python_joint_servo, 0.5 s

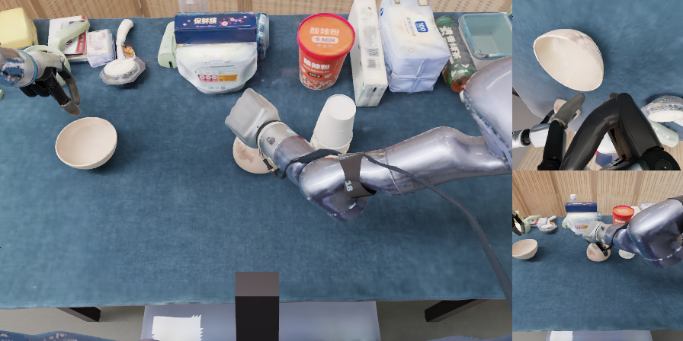R joints 72 -106 19 -81 -19 54 -96, 439 -3 39, 0 0 -100, 77 64 0, 95, tips -34 65 141, -32 154 136, -35 79 81, -47 80 67, -56 85 47. L joints -91 -80 58 -71 47 21 -71, 486 351 87, -7 -61 -79, 89 32 -33, 33, tips 23 93 120, 42 127 134, 33 87 75, 49 84 63, 61 85 46. Camera -1 0 701, 49 1 -87, 0 -100 -1
right.servo_j([1.259, -1.842, 0.332, -1.414, -0.330, 0.935, -1.674])
right.gripper.move(0.095)
right.move_thumb(-0.034, 0.065, 0.141)
right.move_index(-0.032, 0.154, 0.136)
right.move_middle(-0.035, 0.079, 0.081)
right.move_ring(-0.047, 0.080, 0.067)
right.move_little(-0.056, 0.085, 0.047)
left.servo_j([-1.587, -1.392, 1.018, -1.231, 0.829, 0.375, -1.231])
left.gripper.move(0.033)
left.move_thumb(0.023, 0.093, 0.120)
left.move_index(0.042, 0.127, 0.134)
left.move_middle(0.033, 0.087, 0.075)
left.move_ring(0.049, 0.084, 0.063)
left.move_little(0.061, 0.085, 0.046)

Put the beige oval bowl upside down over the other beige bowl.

right.servo_j([1.279, -1.744, 0.360, -1.550, -0.260, 0.970, -1.707])
right.gripper.move(0.103)
right.move_thumb(-0.034, 0.063, 0.141)
right.move_index(-0.032, 0.155, 0.136)
left.servo_j([-1.590, -1.433, 1.043, -1.229, 0.760, 0.382, -1.211])
left.gripper.move(0.040)
left.move_thumb(0.023, 0.093, 0.119)
